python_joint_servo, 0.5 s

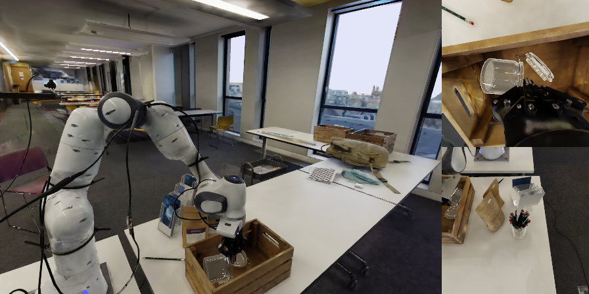R joints 7 20 -28 -134 20 152 65, 478 -200 79, 1 -1 -100, 98 -20 1, 1. Camera 35 -720 720, 57 78 -27, 81 -58 2
arm.servo_j([0.115, 0.344, -0.481, -2.342, 0.343, 2.644, 1.141])
arm.gripper.move(0.001)

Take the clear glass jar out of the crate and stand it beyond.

arm.servo_j([0.098, 0.360, -0.463, -2.309, 0.332, 2.618, 1.044])
arm.gripper.move(0.041)
